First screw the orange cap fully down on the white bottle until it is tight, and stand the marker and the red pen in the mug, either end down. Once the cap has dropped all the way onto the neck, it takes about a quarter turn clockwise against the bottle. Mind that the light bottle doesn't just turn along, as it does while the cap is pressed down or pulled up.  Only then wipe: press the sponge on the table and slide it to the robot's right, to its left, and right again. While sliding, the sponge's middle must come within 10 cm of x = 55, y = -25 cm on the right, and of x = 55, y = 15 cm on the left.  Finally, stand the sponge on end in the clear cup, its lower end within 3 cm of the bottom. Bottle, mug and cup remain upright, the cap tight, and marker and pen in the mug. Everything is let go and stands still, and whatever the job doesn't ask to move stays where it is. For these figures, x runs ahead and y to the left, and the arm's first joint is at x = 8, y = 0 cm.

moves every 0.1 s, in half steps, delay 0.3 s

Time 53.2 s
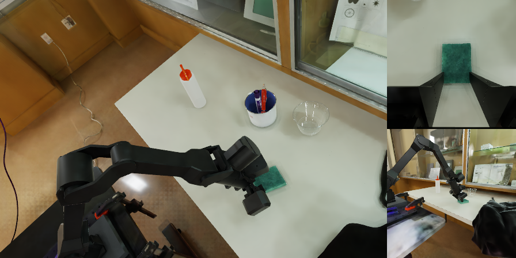C550 R488667316543589512527500404046

R500504498
R500504498
R500504498
hold
R498504500
hold
R500476502506508501500
R503448505512514499500
R512432516529536500500
R520428526545552500500
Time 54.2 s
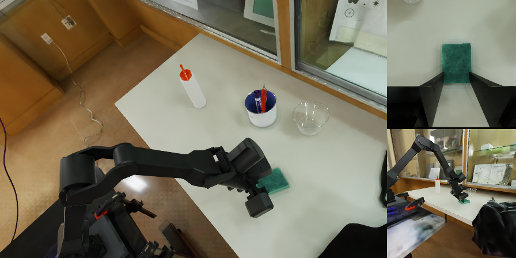C550 R488665316543589512524501403046

R526442535560564503500
R527454539564566504500
R527462539567566508500
R528462537570566511500
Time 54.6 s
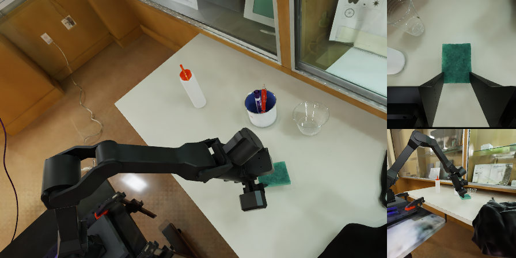C550 R492654320548586519492526404046

R529460539570562513500
R527460539571560515500
R529462539572558521500
R528462537575554523500
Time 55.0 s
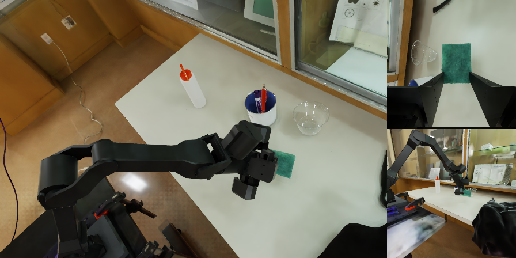C550 R498647328555577532450561439046

R527462539575550525500
R527462539575548527500
R527460539574544531500
R527462537577540532500
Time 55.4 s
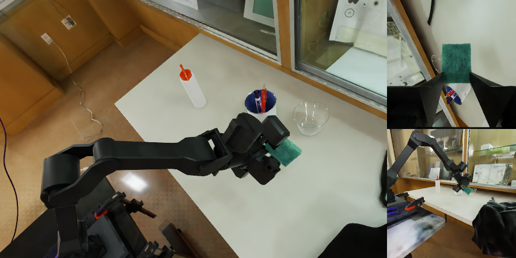C550 R504640335560567544426567498046

R531460540575536535500
R538462543574532537500
R557464547562526531500
R571468552551520526500
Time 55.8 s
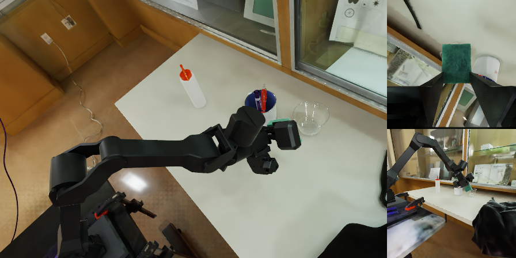C550 R511632343562553558423531555046

R576478549528510514500
R575486543512504508500
R553494529
R533496519
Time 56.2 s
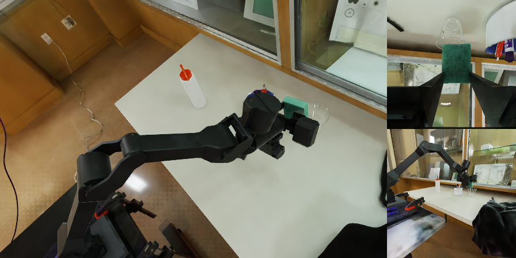C550 R523628352563545563429501570046

R516500507
R506498501
hold
hold
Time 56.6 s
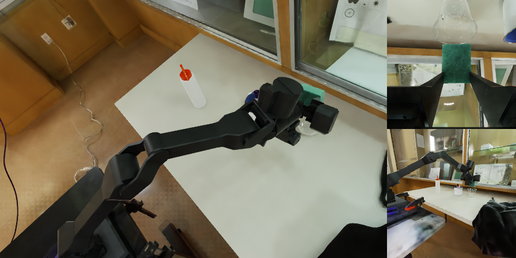C550 R531628356562546564428500570046

hold
R500508502
R500520502
R502544500
R502564500
R504572499
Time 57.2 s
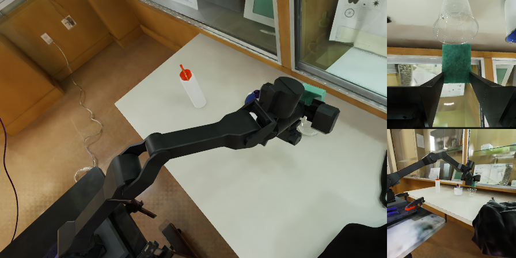C550 R531630356562545564428500570046

R502572502
R502550502
R502530502
R500510502502500498525
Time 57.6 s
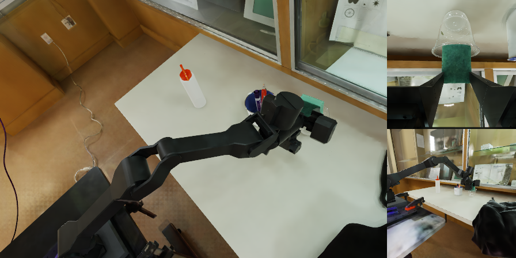C550 R531645356562546564428500570046

R500502500502500498525
R502500500502500500514
hold
hold
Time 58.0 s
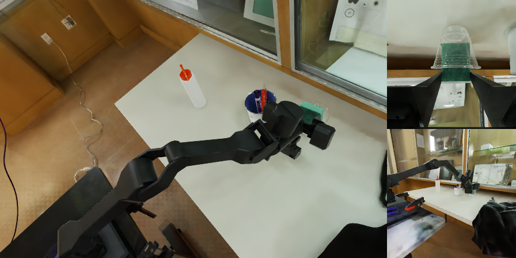C550 R531648356563545564428500570072

hold
hold
hold
hold
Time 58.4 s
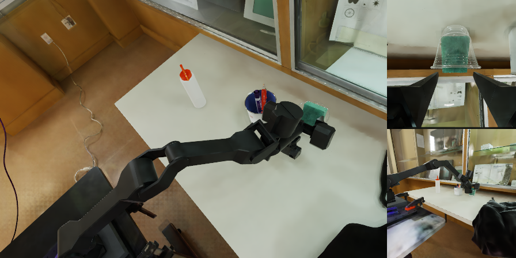C550 R531647356563545564428500570070

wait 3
R492492492
R486484485
R469466472
R458452458
R451446451
R451444451
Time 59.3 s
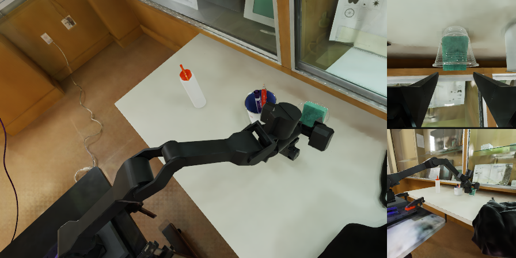C550 R527643352562545564429499570070

R463460463
R477474478
R490490490
R495498497
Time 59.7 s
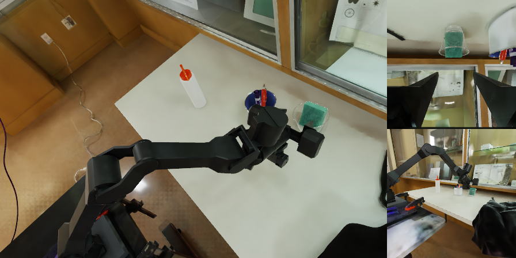C550 R519632344563544564429499570070

hold
hold
hold
hold
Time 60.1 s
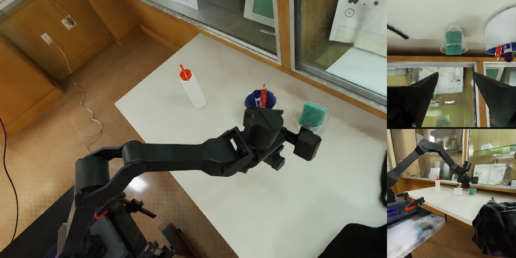C550 R518631343563544564429499570070

hold
hold
hold
hold
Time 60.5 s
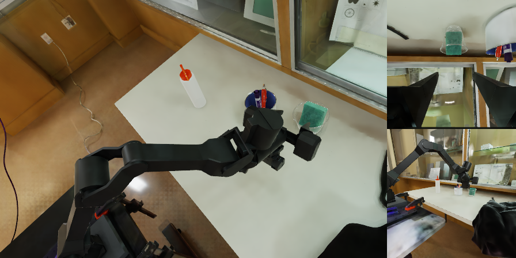C550 R518631343563544564429499570070

hold
hold
hold
hold
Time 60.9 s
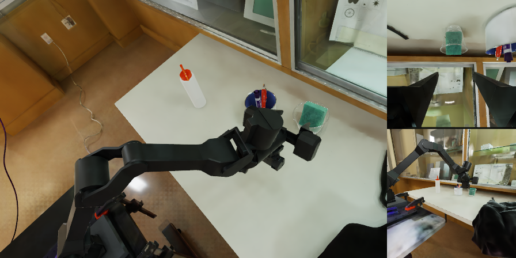C550 R518631343563544564429499570070

hold
hold
hold
hold
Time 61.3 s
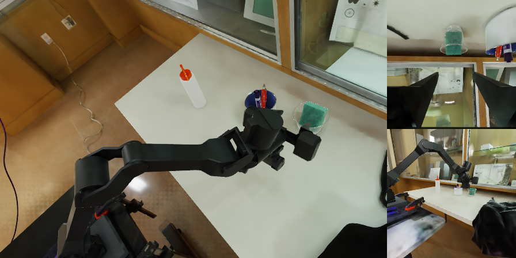C550 R518631343563544564429499570070

done
